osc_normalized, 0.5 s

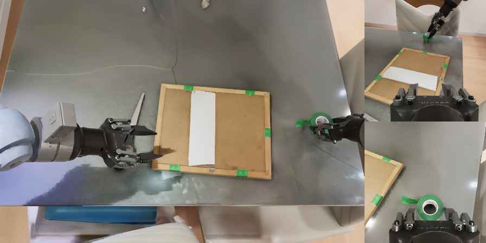R 614 -153 41, 40 32 -86, 63 -78 0, 54. L 396 183 130, 45 -68 -58, -83 -56 0, 49. Camera 133 52 867, 41 12 -91, 34 -94 3

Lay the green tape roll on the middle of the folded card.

[-0.063, 0.187, 0.020, 0.002, -0.004, 0.000, 0.76, 0.000, 0.000, 0.000, 0.000, 0.000, 0.000, 0.03]
